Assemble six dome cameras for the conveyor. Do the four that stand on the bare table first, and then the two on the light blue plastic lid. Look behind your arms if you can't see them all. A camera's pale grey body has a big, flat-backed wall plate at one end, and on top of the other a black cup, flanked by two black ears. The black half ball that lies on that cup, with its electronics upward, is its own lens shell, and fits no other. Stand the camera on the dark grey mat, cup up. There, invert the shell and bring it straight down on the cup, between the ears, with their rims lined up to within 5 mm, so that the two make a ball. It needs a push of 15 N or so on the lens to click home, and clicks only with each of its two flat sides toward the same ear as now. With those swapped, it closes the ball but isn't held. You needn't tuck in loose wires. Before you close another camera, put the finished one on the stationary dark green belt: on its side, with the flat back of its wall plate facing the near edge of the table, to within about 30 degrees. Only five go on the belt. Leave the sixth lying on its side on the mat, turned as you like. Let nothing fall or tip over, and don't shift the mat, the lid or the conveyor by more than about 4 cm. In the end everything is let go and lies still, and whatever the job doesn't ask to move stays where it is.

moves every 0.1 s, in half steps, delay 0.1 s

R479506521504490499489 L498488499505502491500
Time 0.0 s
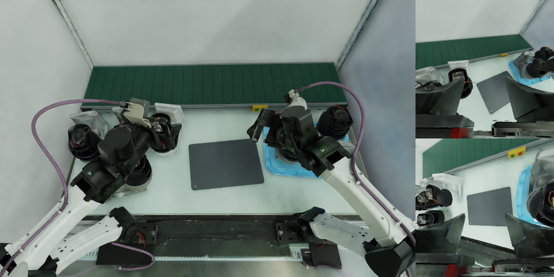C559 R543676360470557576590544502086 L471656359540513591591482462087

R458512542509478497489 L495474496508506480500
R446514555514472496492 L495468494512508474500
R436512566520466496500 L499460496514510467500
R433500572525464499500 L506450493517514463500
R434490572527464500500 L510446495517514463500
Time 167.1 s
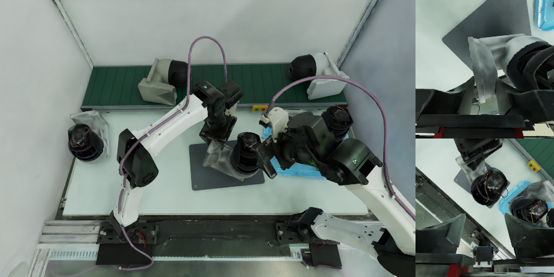C559 R543665336450569553570496571085 L507698360514598513589493454042

R462468501518440495500 L496464507507572492490
R463470497519440493500 L503460503508574494490
R472484496512454495500 L504458501507574498490
R481492492507470498500 L502468501503572503490
R487498494502482499500 L483486501496572507490
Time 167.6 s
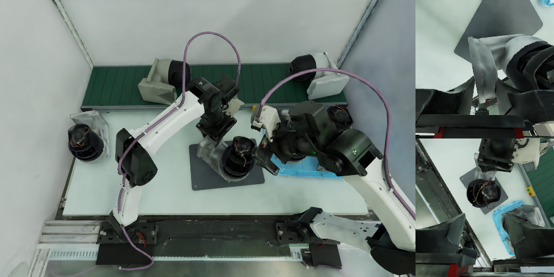C559 R538659337439566543546486588085 L504694364517598513568497427042

R491502495500490500500 L465500500488570511490
R490500497499494502500 L466502494487556509490
R490500497 L469504499485542502490
R492500500 L475506505487532496490
R494500500 L482510505485526493490
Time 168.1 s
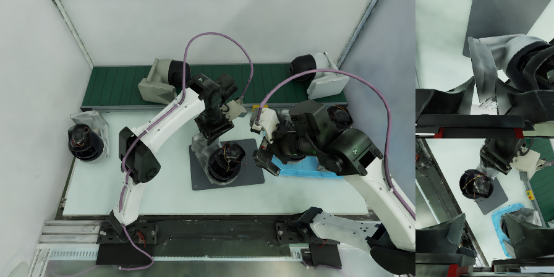C559 R537659336437566540541485590085 L500695366514599507544500410042

R495500503 L485514502485522495490
L490516497485520495490
L493518494485520495490
L494520492485518495490
L493520494485516495490
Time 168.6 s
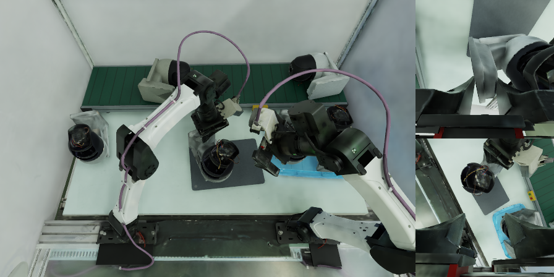C559 R537660336436566539541486590085 L496696369516599504538497407042

L493516494485516495490
L498512491487514496490
L500510487487512496490
L503508484487510496490
L503506482487510496490
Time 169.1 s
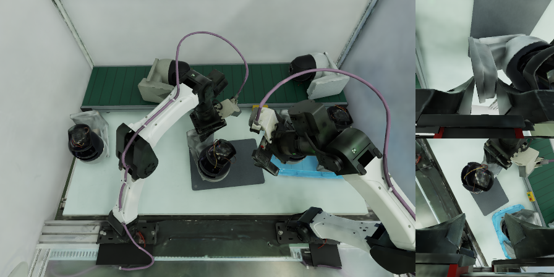C559 R537659336436566540541485590085 L495698371516599502535496406042

L501506482487508496490
L501506482486508498490
L501506484488506498490
L498504487490506499490
L498498491494504500490
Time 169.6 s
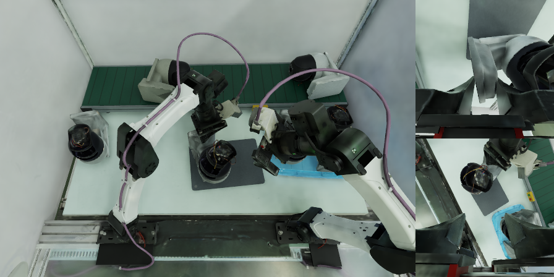C559 R537659336436566540541485590085 L496699370518598498532493405042

L496492493
L497492495
L500492500
L501494502
L503494503
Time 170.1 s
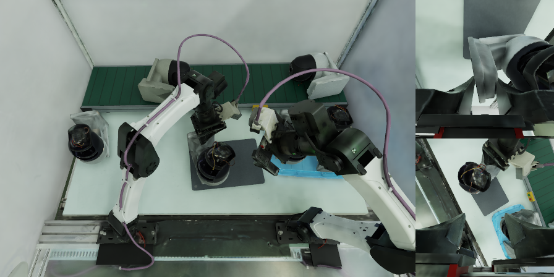C559 R537659336436566540541485590085 L495699368518598495530490405042

hold
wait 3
L501520502503496503490
L501536502505494506490
L501552502505494506490
L499554504507494504490
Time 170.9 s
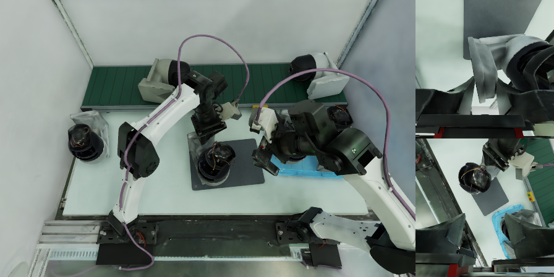C559 R537659336436566540541485590085 L496702368517598494531489405042

L502532509510494501490
L501510511513496500490
L502496509511496499490
L502496509511496499490
L502496509511496499490
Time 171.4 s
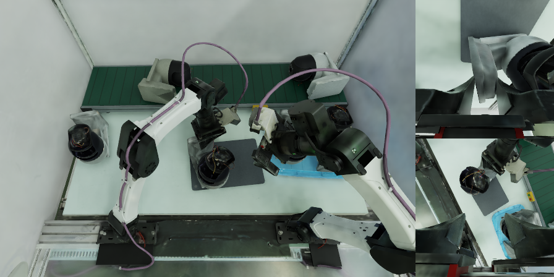C559 R537659336436566540541485590085 L495708368515599493532488406041

L502496509511496499490
L502496509510496501521
L502496509508498500521
L502496509508500500521
L500498508506500502500
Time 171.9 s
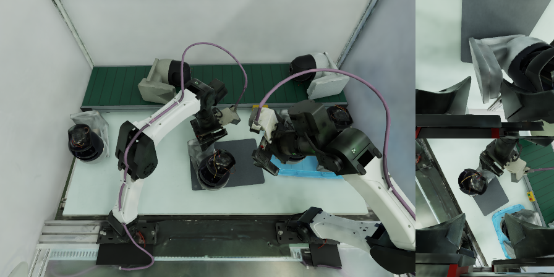C559 R537659336436566540541485590085 L496707368517599496534490406060

L494502507
L493504504
L494504505
R495510503499490498500 L488474507504500501500
R489518507499480496500 L483446509507500498500
R484526512500472494500 L477418514510498495500
R481522507501472496500 L480416511511500493500
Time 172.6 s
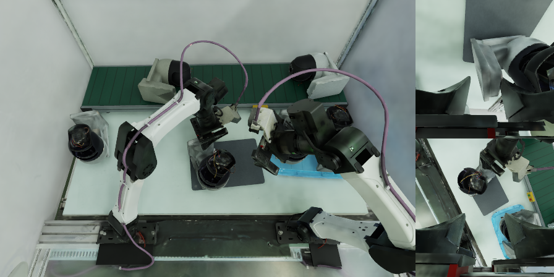C559 R537661337436567538538485591085 L496705369517599499534493406062

R475526507503462497500 L472422508511488484525
R469528507504454499500 L462434507511476476525
R464534516502446499500 L459452504509466469519
R459540517503442497500 L468466503507460462500
R458538515503438497500 L486476504506460458500
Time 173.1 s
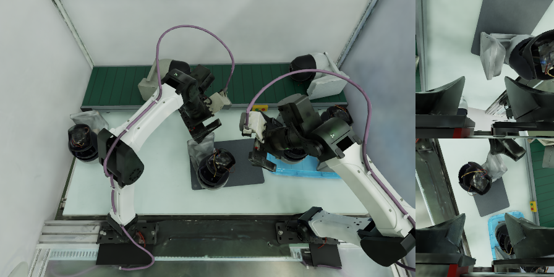C559 R533668341434571524519484597085 L489691371525596512544499410086

R459536511504436499500 L498482508507460454500
R462534509504436499500 L503482511508460452500
R464532508504436501500 L502480513509458450500
R465526506504436501500 L503474518511458449500
R463520506503436503500 L502472520511458449500
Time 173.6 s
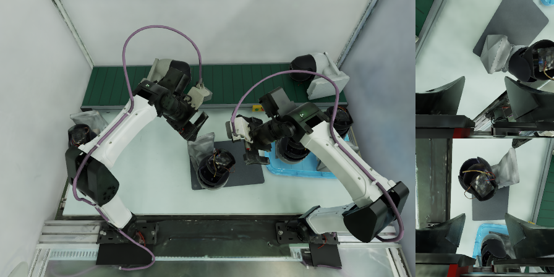C559 R527680346435576502485485598085 L483688370539588527566494425086

R465516506503438503500 L502470520513458450500
R466520502501438502500 L502470521513460450500
R468522501500438500500 L500470521513460450500
R469524499498438499500 L499468523513460450500
R469524499498440499500 L497468524512460452500
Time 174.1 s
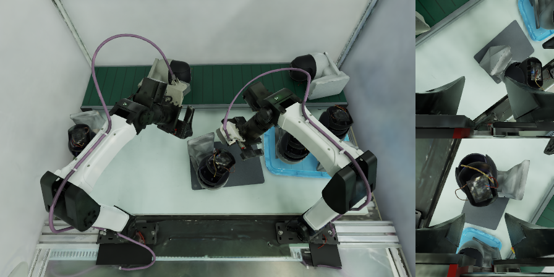C559 R522688352441579482453484587085 L478684371548574548581483445086

R468524495496440499500 L497468524512460452500
R476510482495454503500 L494468525514460452500
R487496475495468503500 L490468526514458452500
R497484470493482504500 L485466529516458455500
R498478470493490504500 L483464530516456455500
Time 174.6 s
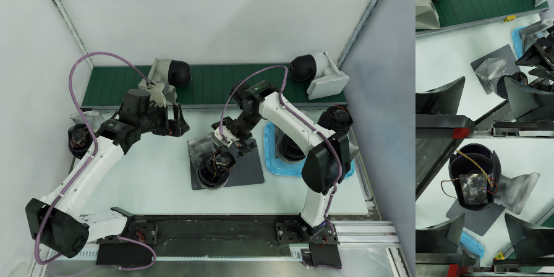C559 R518695356450581470432484571085 L475680371550557565587465464086

R495478474493494504500 L480464532518456455500
R495478475493494504500 L478466531515454457500
R494480477493496504500 L476466530517454457500
R495484482493498504500 L476464532517452457500
R498494487493500502500 L476468530516456459500
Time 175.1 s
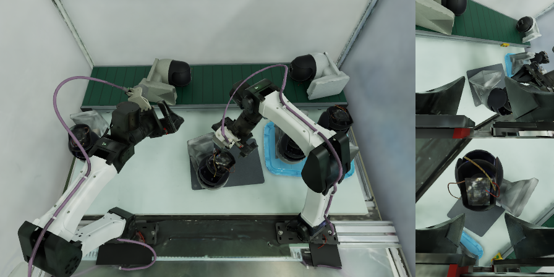C559 R518693354450580467429484569085 L470675373541540582583447484086

R500498492 L479470527513460462500
L482472526512466466500
L492480520509478476500
L497484518508482480500
L497488516508482480500
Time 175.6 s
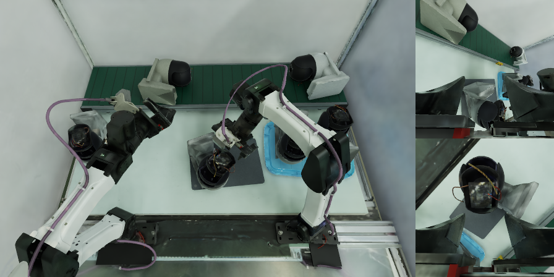C559 R517692352449578464429486569085 L465670375527527592574433498086

L495488515508480480500
L494490513508480480500
L498490514507486485500
L500494513505492491500
L505498512502496494500
